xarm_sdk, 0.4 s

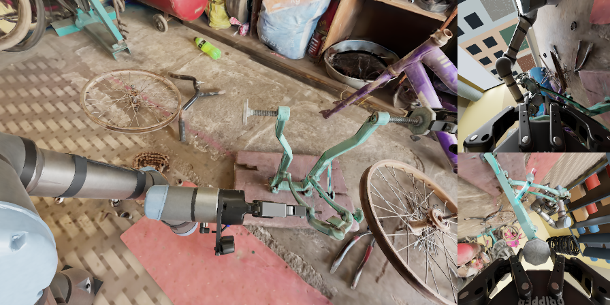R 596 -287 406, -26 97 1, -85 -23 48, 66. L 348 -81 302, 26 -96 0, 35 10 -93, 40. Camera 152 4 751, 54 19 -82, 33 -94 -1
right.set_servo_cartesian([595.9, -286.6, 406.4, 89.3, 61.5, -165.7])
right.set_gripper_position(639)
left.set_servo_cartesian([347.6, -80.6, 302.2, -90.3, 21.1, -164.8])
left.set_gripper_position(386)

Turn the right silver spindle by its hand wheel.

right.set_servo_cartesian([594.5, -286.6, 405.6, 74.1, 88.5, -180.6])
right.set_gripper_position(785)
left.set_servo_cartesian([348.5, -80.8, 302.3, -91.0, 73.2, -165.7])
left.set_gripper_position(385)
